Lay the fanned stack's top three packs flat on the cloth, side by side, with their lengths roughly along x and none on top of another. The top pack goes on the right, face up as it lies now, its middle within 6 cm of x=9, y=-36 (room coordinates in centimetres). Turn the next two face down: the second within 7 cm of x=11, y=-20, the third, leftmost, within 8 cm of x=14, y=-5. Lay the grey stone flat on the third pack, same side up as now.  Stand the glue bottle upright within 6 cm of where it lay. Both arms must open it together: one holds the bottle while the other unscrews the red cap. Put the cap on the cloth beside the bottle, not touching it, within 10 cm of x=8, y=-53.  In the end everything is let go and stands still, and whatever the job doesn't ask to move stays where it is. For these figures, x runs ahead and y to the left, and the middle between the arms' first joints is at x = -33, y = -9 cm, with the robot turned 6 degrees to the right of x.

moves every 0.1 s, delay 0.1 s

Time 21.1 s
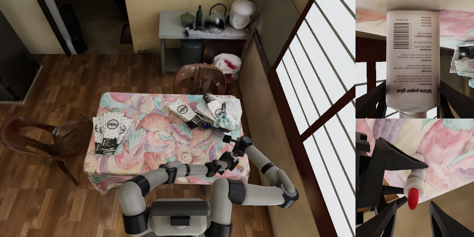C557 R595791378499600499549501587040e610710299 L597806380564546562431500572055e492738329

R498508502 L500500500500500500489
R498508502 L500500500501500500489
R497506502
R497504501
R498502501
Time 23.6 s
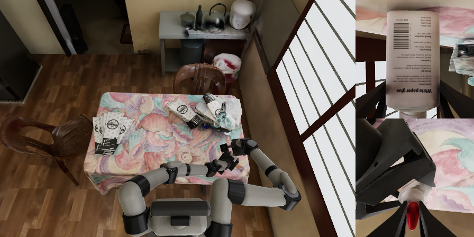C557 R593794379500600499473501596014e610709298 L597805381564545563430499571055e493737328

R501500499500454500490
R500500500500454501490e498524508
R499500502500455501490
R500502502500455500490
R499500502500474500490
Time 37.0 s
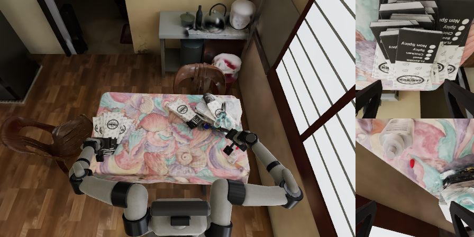C557 R595779391523595523429500570089e610702298 L391802402500583555400501499073e409710311

R502498502 L498513495
R502498502 L497510498
R501498501 L501508501
R501498501 L503507500
L503505499
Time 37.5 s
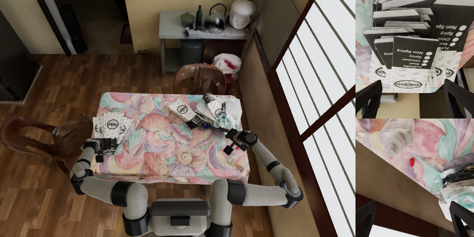C557 R596778391523594524428500570089e610702298 L389805401499584554400500498073e409712311

L502504499
L502503500
L502503500
L502503500
L501502500
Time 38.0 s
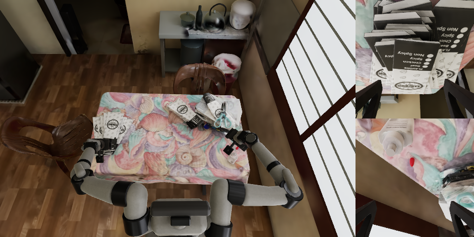C557 R596778391523594524428500570089e610702298 L390806401499584554400500499073e409713312

hold
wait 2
L499507502
L498512503499502500500
L500512502
L502511502
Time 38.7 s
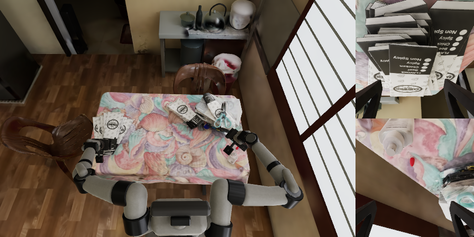C557 R596778391523594524428500570089e610702298 L388809402500584554400499501073e411716313

L501509503
L500509502500501500500
L501508501e501510500
L501505501e499508499
L501506499
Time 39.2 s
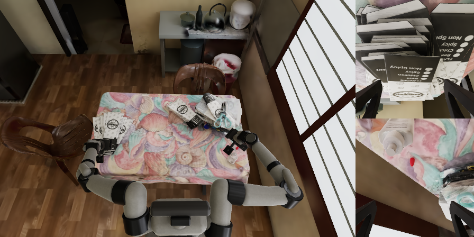C557 R596778391523594524428500570089e610702298 L389812404500584555400499502073e412720316

L500507498
L500506499
L501505499
L501503499
hold
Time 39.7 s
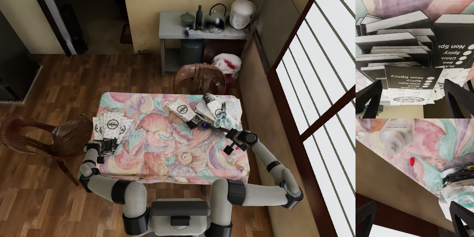C557 R596778391523594524428500570089e610702298 L388815403500584554400499502073e413722316

hold
hold
L500501501
L500503501
L500503500
L501503499
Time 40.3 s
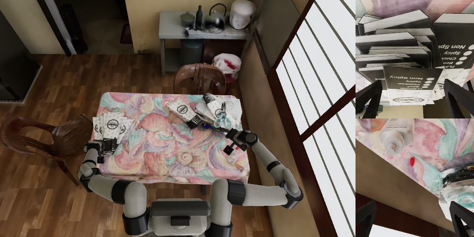C557 R596778391523594524428500570089e610702298 L388815403500584554400499502073e413723316

hold
hold
hold
L500500500500501500474
L500500500500501500474
L500500500500500500486
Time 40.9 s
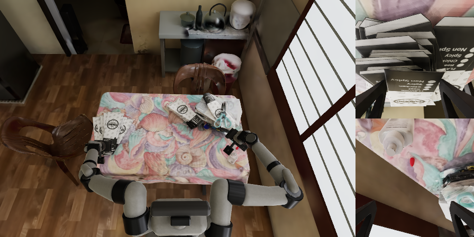C557 R596778391523594524428500570089e610702298 L388815403501584553400499503060e413723316

L500500500500500500488
L500500500500500500488
L500500500500500500488
L500497499
L500494498
L499492488
L494494475
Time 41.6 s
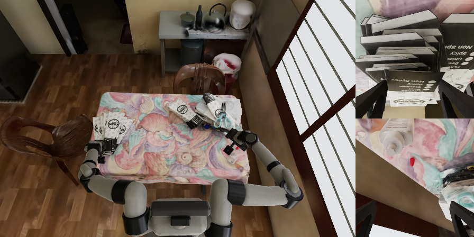C557 R596778391523594524428500570089e610702298 L391815402502584554400501503060e412721314

L489494467
L486496463
L490498473
L492502480e490496484
L495505482e492499485
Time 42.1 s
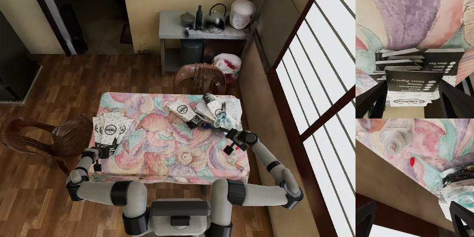C557 R596778391523594524428500570089e610702298 L387812389501584554400499503060e405714305

L498510485499500500515
L495508491499500501515
L496506497499500501513
L498507498
L500506498
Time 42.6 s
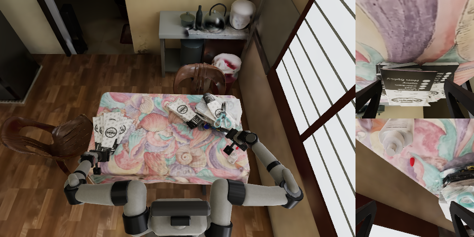C557 R596778391523594524428500570089e610702298 L386816386500584554400499502074e404715302

L501503499
L499500500500500500474
L498499500500500501474
L499499500500500500484
L499500500500500500488
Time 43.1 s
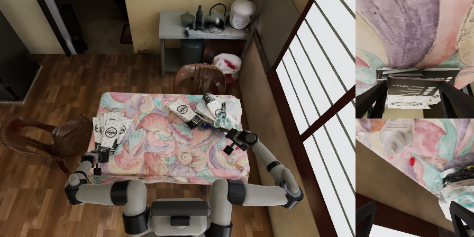C557 R596778391523594524428500570089e610702298 L387817385501585553400499502061e404716302

L499500500500500500488
L499499500500500500488
L500497500
L501493500
L501488500
L500484499
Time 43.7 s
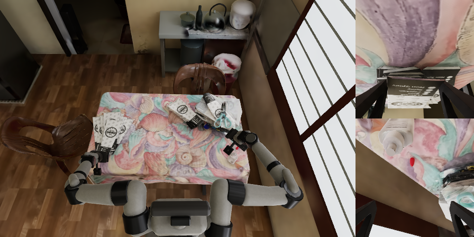C557 R596778391523594524428500570089e610702298 L387815386501584554400500503061e404714302

L499480499
L499479498
L499487498e495492492
L499494499e496498494
L499502497
